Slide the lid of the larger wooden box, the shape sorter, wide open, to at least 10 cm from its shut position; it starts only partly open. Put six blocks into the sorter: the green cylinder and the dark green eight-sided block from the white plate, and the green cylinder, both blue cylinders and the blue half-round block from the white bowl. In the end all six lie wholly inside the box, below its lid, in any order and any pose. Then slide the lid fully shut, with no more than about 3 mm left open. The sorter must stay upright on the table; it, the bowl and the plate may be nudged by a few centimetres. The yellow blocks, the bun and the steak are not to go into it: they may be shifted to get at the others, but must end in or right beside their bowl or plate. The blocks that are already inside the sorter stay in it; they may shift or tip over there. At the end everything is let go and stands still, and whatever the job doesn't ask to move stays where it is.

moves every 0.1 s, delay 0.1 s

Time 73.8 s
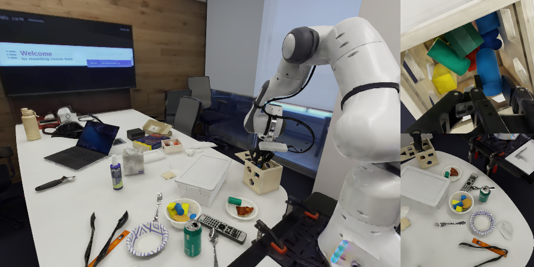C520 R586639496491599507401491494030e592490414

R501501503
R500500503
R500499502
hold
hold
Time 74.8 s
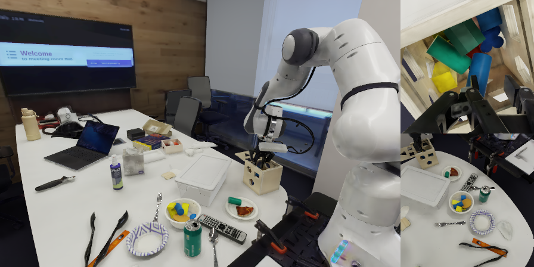C520 R586640497491599508401491494037e592491414

hold
hold
hold
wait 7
R503476497500500500511
R506452495500500500511
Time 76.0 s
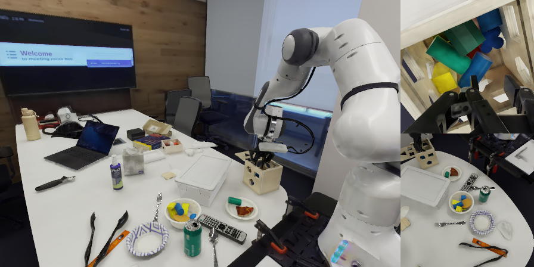C520 R586640497491599508401491494038e592490414

R505445492500500500508
R503446488
R496457479498495499500
R491469474497490498500
R488481471497483496500
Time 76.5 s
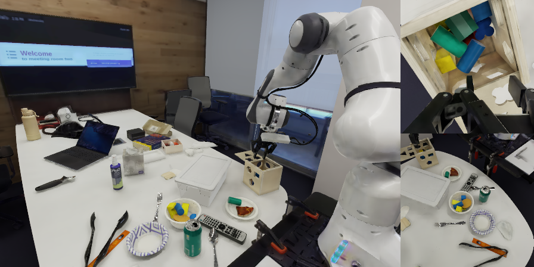C520 R586626497489599511401490493048e594482408

R488488472497477495500
R485493470497473495500
R483495469497472496500
R481495467498471496500
R480494467498471496500
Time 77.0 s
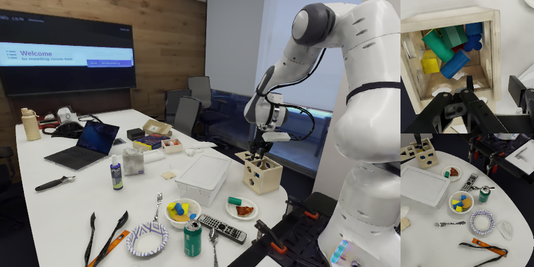C520 R579624489490599507406493465048e593478404

R480494467499470495500
R481494468499470495500
R481494469500471495500
R481494470500471495500
R481495471501471495500
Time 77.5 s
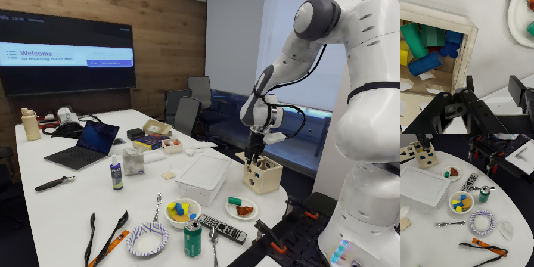C520 R571625479491600502425495434048e592475401

R481495471501471496500
R482495471501471496500
R483495472501471496500
R484496474501471495500
R485497476502471495500
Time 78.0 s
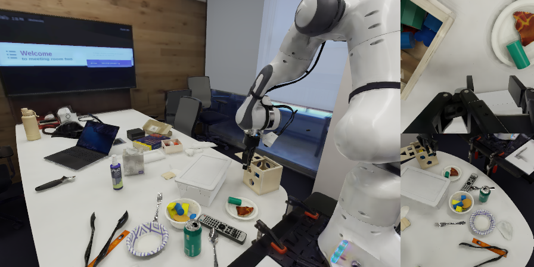C520 R562625469494600500453497412048e590473398

R487498478502471495500
R489499480502471496500
R488503480501473496500
R487507479501476496500
R485516478501483496500
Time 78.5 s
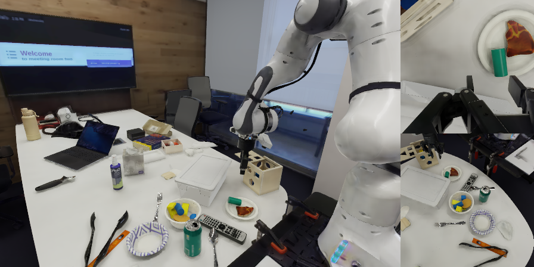C520 R556627461497600499486499401048e588473397

R484523478501490497500
R485527480501495498500
R490524487501498498500
R495522493
R498519497501501497500
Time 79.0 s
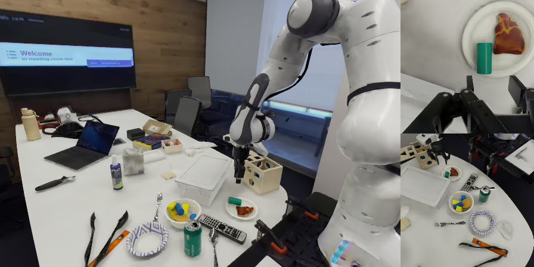C520 R549634453498600499498499400048e584475398

R499517499502501497500
R499516501502502497500
R499514501502502497500
R499513502501502497500
R499512503501501498500
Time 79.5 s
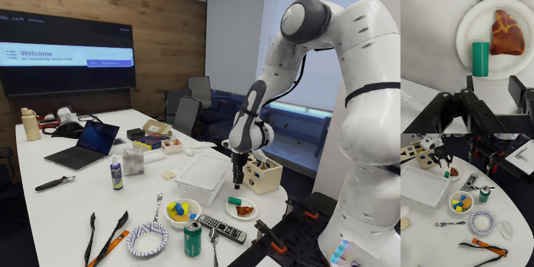C520 R548639450498600499498499400048e581479401

R499511504501501498500
R499511504502501498500
R499509505501501498500
R499506505501502497500
R500504506501502497500
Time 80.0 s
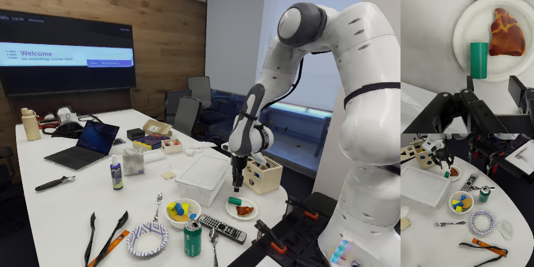C520 R547642449498600499499499400048e580481402

R500503506501502497500
R501502506501501497500
R501502505501501497500
R501502504
R501502502
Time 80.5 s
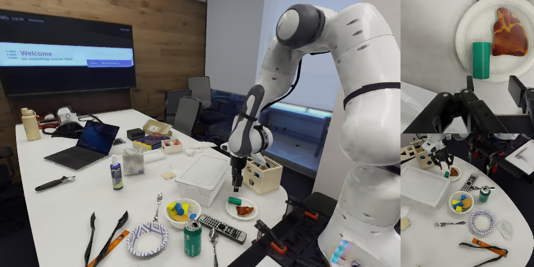C520 R547643450499600500499500400048e579481402

hold
hold
hold
hold
hold
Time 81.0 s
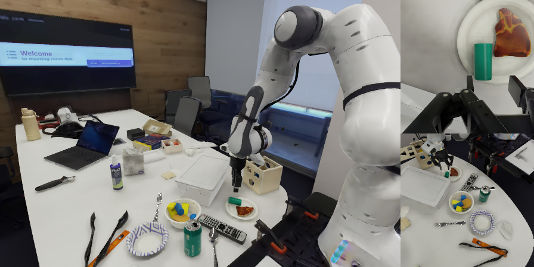C520 R547643451500600500497500400048e578482403

hold
hold
R500514500
R500526500
R500535500
R499532502
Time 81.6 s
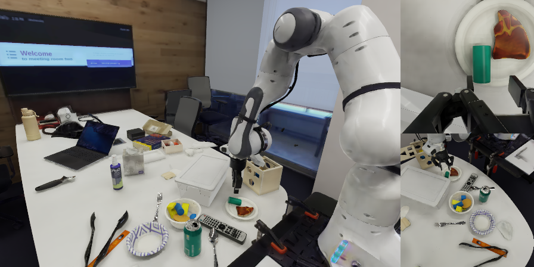C520 R548646450501600499498499400048e578483404

R497530504
R496526505
R496523505503500502500
R496520505503500502500
R497517504503500501500
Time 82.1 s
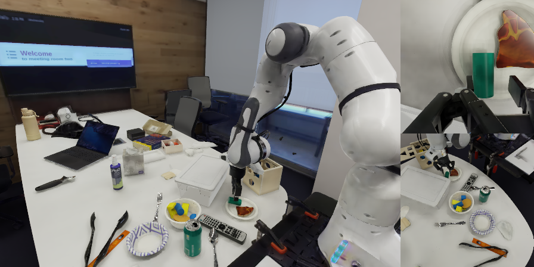C520 R548655450501600498498498400048e575491409

R497515504
R497513504
R496512504
R497512504
R497510504
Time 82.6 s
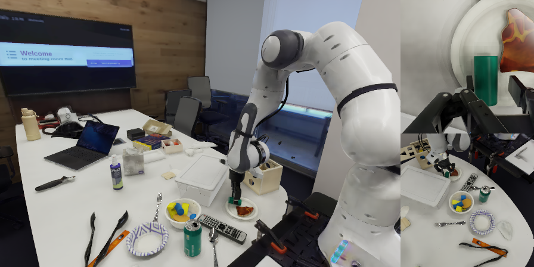C520 R548660450502600498498498400048e573495410

R498508504
R498505503
R497503503
R497502503
R497502503
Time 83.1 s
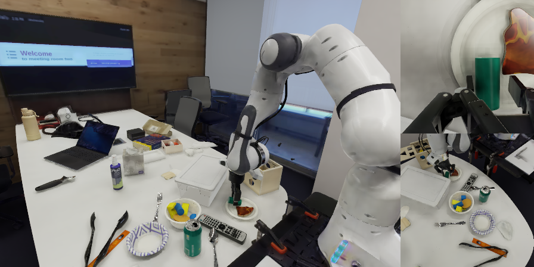C520 R548661450502600498498498400048e573496411

R498502502
R499502501
hold
hold
hold
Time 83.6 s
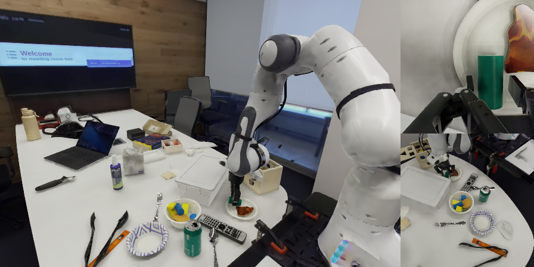C520 R547662451500600500498500400048e572497411

hold
R500499500500500500460
R500499500500500500460
R500499500500500500460
R500499500500500500465
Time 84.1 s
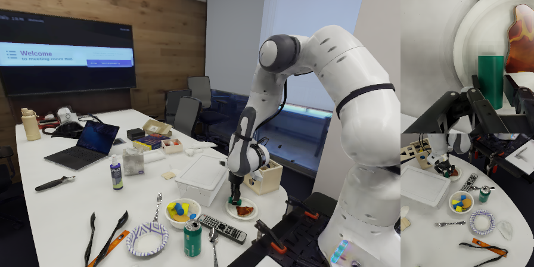C520 R547662451500600500498500400032e572497411

R501499500500500500470
R500499500500500500470
R500499500499500500470
hold
hold
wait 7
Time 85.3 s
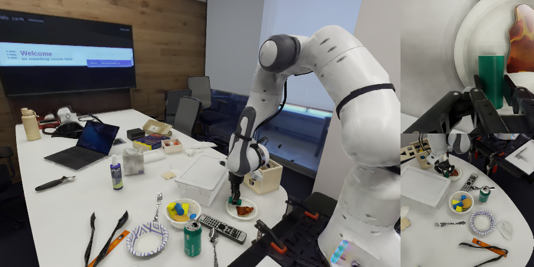C520 R547662451501600500498500400030e572497411

hold
hold
hold
hold
hold
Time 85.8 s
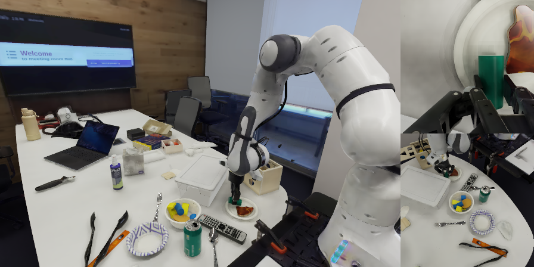C520 R547662451500600499497499400030e573496411

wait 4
R501475499
R501451499
R503435500
R505426499
R510430500
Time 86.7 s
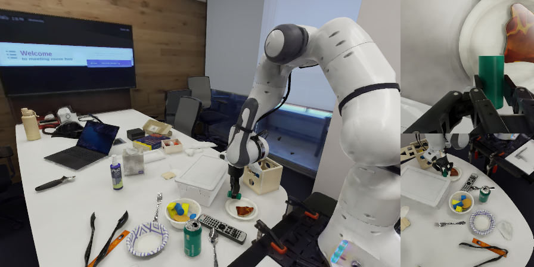C520 R546652453500600499497499400030e576489408

R514437500
R523442509
R530444518500497500490
R535455525501492498490
R535466528501486496490
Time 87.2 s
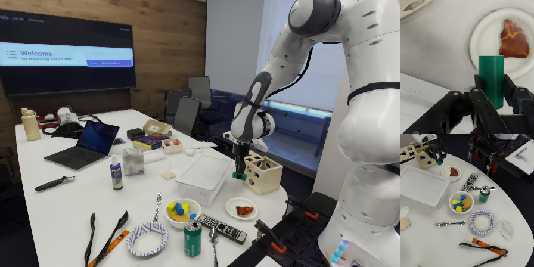C520 R553629458501600500498500400030e586474397

R528478524501485496490
R525489527501484495490
R526496531501484495490
R528499535501484495490
R531503539501484495490
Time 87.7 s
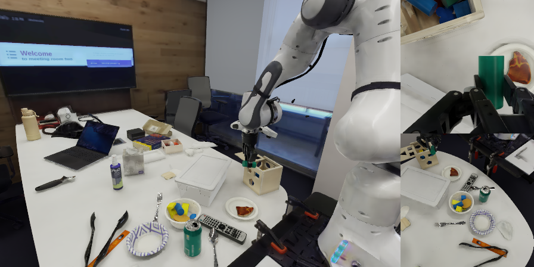C520 R565620467507600502516501401030e592470394

R531507541501485495490
R530511541501486496490
R522512535501489497490
R518513531500490497490
R515512528500491497490
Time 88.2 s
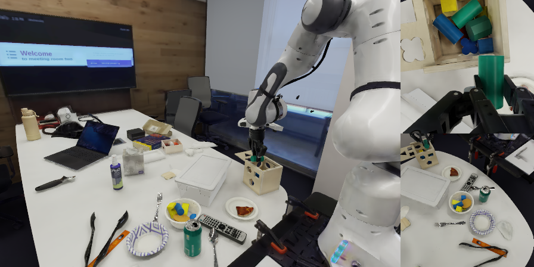C520 R578619479512599505531501405030e595472397

R512511525500492498490
R510510523500493498490
R508510520500494499490
R506510518501494499490
R505510516501495499490
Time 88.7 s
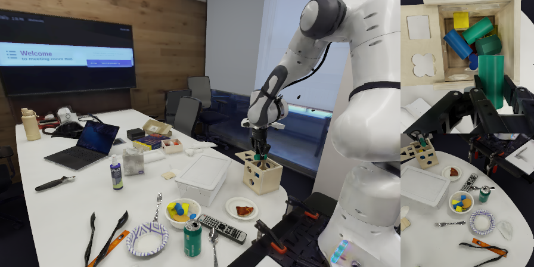C520 R583620485515599506538500408030e596475401

R504509515501496499490
R503509515501496499490
R503509515500496499490
R502509513500496499490
R500509511
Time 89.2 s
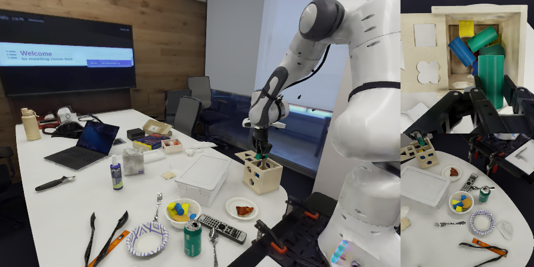C520 R586620488516599507542500409030e597476402

R499509509
R498509507
R497508506
R497508506
R497507506
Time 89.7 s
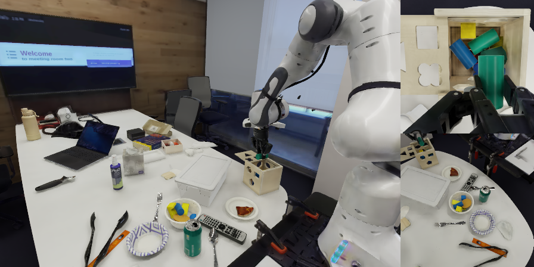C520 R586621489516598507543499410030e597476403

R498506505
R498503503
R498501502
R497499501
R498498500
